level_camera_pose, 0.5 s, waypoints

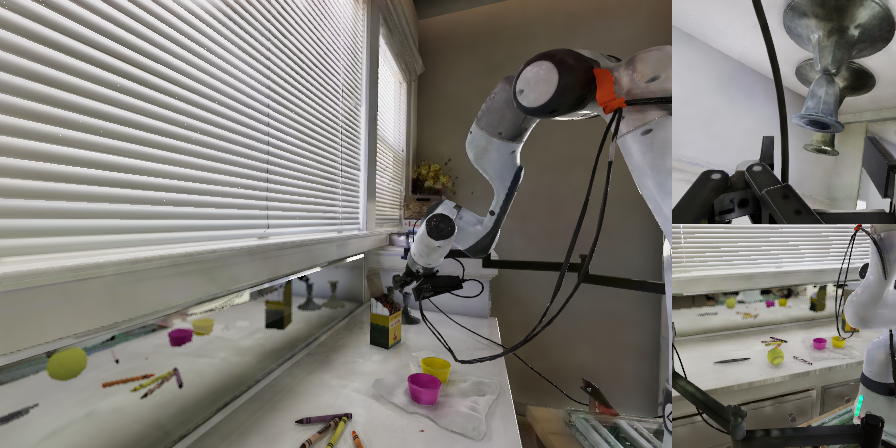R 238 213 1037, -2 58 81, -95 23 -19, 61. Camera 330, 0 2 100, 100 -1 0
R559553509498558581405523481061

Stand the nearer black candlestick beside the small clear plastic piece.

R559555510500558581405524483062
